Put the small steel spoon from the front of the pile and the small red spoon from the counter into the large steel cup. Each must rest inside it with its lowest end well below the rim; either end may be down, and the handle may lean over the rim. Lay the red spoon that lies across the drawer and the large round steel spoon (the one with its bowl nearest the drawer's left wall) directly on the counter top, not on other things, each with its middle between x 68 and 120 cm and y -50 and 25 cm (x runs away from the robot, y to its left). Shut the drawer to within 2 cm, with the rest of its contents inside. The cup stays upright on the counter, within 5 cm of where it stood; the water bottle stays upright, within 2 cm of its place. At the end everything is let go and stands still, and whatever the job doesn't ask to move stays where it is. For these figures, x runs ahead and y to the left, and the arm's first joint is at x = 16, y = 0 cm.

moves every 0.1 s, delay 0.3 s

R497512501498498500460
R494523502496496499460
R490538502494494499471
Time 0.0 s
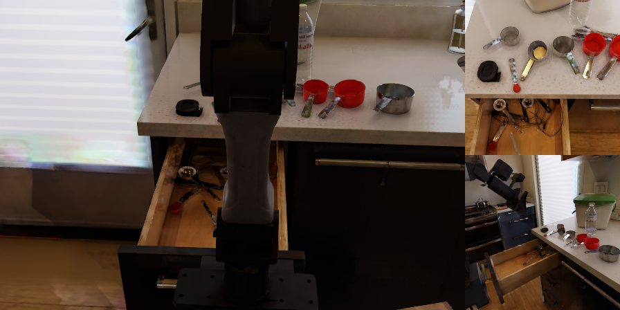C531 R507586470503568573600502494074

R487552501490492498493
R486558501489492498509
R486559503489491498500
R486557503490491499500
R486554503491491499500
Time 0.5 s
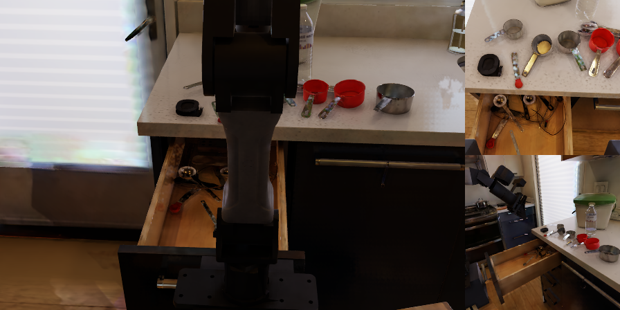C531 R505593470501570571600500498033

R485554503491490499500
R484555502491490499500
R484554502491490499500
R484555500490490499500
R484555500490490499500
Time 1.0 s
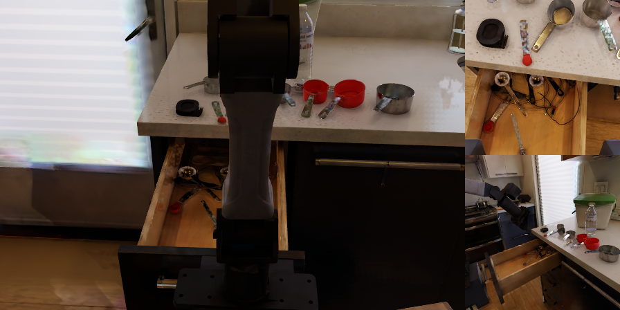C531 R501611472497577563600498508031

R484554499491491499500
R485555498491491499500
R485556497490490499500
R485555497491490499500
R485553496491491499500
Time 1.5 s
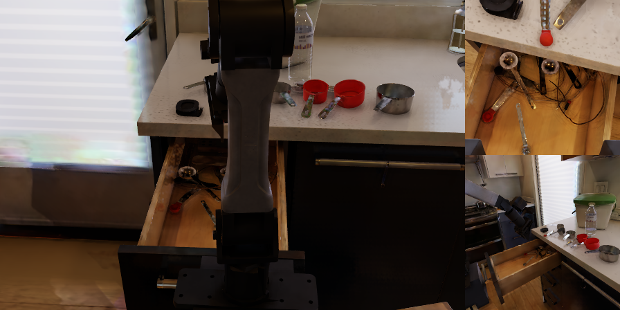C531 R496629474492584554598497518031

R486548496492491499500
R488543495492492500500
R490537495493493500500
R491528496495494500500
R491522499496495500500
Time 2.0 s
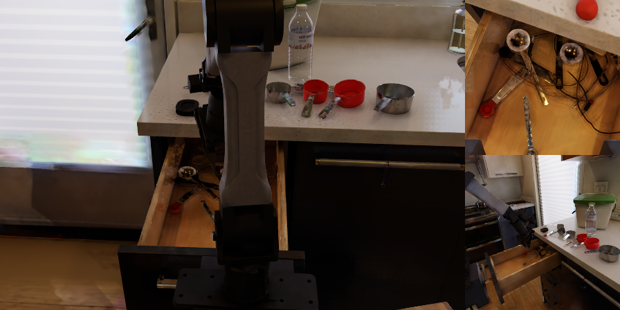C531 R492646474489589545596498528031

R492519500497495500500
R493518500497496501500
R494518497496496501500
R493518496496496501500
R493518496496496500500
